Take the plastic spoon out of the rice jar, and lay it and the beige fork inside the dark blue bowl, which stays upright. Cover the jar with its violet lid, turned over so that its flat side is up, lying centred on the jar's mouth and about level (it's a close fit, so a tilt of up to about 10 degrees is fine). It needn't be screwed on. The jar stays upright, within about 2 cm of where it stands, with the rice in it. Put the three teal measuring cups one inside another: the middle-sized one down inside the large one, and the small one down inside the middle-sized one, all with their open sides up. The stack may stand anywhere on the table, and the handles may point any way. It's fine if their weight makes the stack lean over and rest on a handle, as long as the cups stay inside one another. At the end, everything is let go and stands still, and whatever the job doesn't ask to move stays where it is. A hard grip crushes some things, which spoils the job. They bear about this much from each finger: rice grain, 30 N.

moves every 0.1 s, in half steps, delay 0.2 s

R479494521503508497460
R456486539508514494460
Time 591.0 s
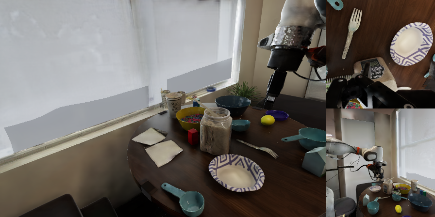C523 R571560368471595485451473417088e677493295

R443482553511518493460
R429476564514520490460
R424474573514522490470
R421470578514522490479
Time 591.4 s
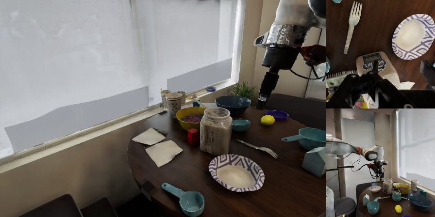C523 R567559371472595489446475420061e674493296

R440476565509518490488
R440474565509518490500
R436470568512520489500
R431462572514522490500
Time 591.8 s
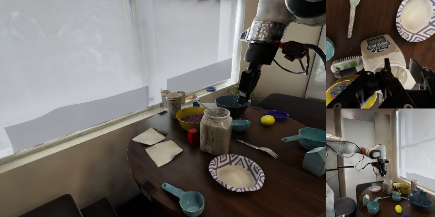C523 R557556379474597496438481424035e665492302

R444468558509516490500
R439482558509518490500
R441494561510520488500
R438500562510520488500
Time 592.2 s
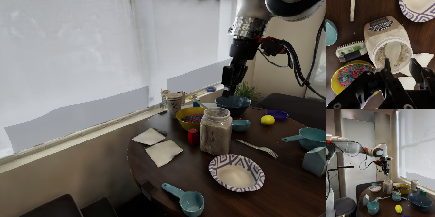C523 R548552387477597504432487428035e657492308

R446500552507516490500
R451504547507516492500
R461506542507514492500
R469504538507514492500
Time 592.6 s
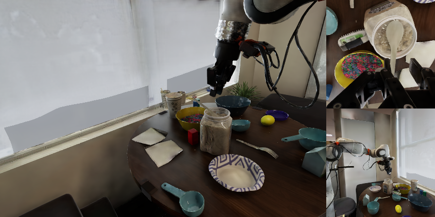C523 R541553393481598509426492433035e649493313

R473504531506512494500
R477500526504510493500
R480500523504508495500
R481498519504508495500
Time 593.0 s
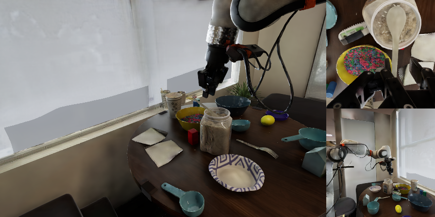C523 R536555398484598513422495438035e643495317

R484500518504508493500
R484500516504508493500
R488498513504506495500
R491496508504504495500
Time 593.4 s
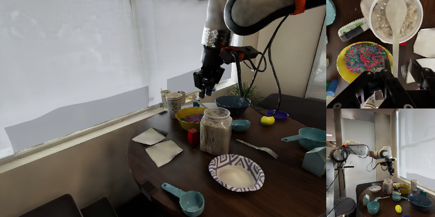C523 R533556400485598515420497440035e640496319

R496494505504504495500
R497492503
R497492501
R499492502
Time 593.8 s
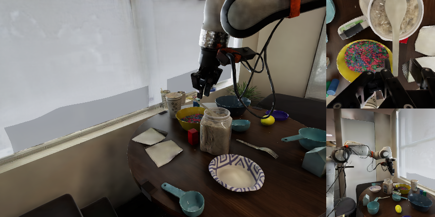C523 R532557401486598516419498441035e639497320

R499494502
hold
hold
hold
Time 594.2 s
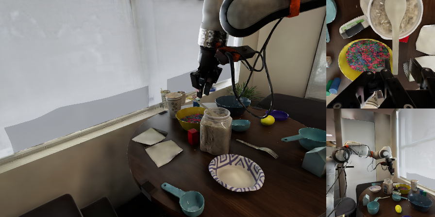C523 R532556402487598517419500442035e638497320

hold
hold
hold
hold
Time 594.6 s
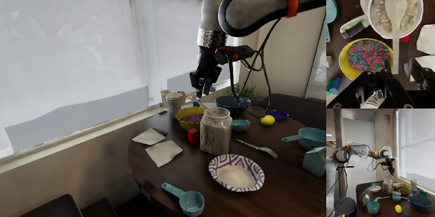C523 R532556402488598517418500442035e638497321

R499518502500498500500
R496532505500496500500
R496542507
R496544507499494502500
R495540509501494503500
R496530507501494504500
R498524508503494505500
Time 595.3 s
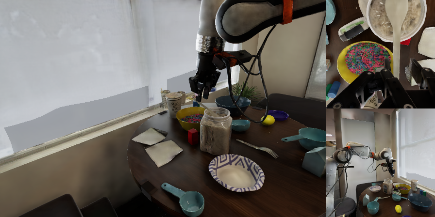C523 R531561402490598516418501442035e636498322

R499522508503494505500
R499522508503494505500
R499524510503494505500
R501522511503494505500
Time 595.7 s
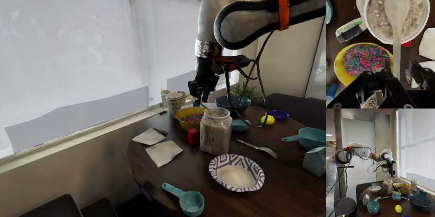C523 R530564402490598516419501442035e636498322

R501516509501494504500
R503512509501496504500
R503506509503496505500
R503506509503496505500
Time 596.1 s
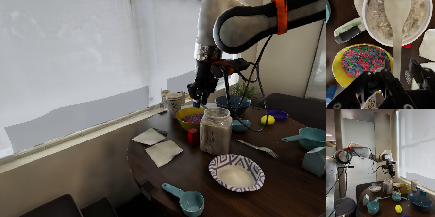C523 R530566403489598516419501442035e635498323

R503506509503496505500
R506506506
R506502502
R506498495
